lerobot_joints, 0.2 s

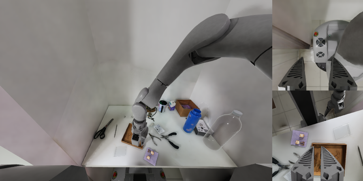R joints 47 -2 -139 -119 30 -16 33, 180 2 38, -1 0 -100, 29 96 -1, 28. L joints 119 -1 0 -107 0 48 1, -53 224 -292, 18 0 -98, 0 -100 0, 119. Base. Camera -114 23 631, 87 0 -50, 0 -100 0
{"right_j1.pos": 47.1, "right_j2.pos": -1.8, "right_j3.pos": -139.4, "right_j4.pos": -119.3, "right_j5.pos": 30.4, "right_j6.pos": -16.1, "right_j7.pos": 33.3, "right_grip.pos": 23, "left_j1.pos": 118.6, "left_j2.pos": -0.7, "left_j3.pos": 0.4, "left_j4.pos": -106.7, "left_j5.pos": 0.3, "left_j6.pos": 47.7, "left_j7.pos": 0.6, "left_grip.pos": 99, "forward.pos": 0.0, "left.pos": 0.0, "turn_left.pos": 0.0}

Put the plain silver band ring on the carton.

{"right_j1.pos": 45.9, "right_j2.pos": -1.2, "right_j3.pos": -139.9, "right_j4.pos": -118.5, "right_j5.pos": 30.1, "right_j6.pos": -16.5, "right_j7.pos": 32.8, "right_grip.pos": 24, "left_j1.pos": 118.6, "left_j2.pos": -0.7, "left_j3.pos": 0.4, "left_j4.pos": -106.7, "left_j5.pos": 0.3, "left_j6.pos": 47.7, "left_j7.pos": 0.6, "left_grip.pos": 99, "forward.pos": 0.0, "left.pos": 0.0, "turn_left.pos": 0.0}
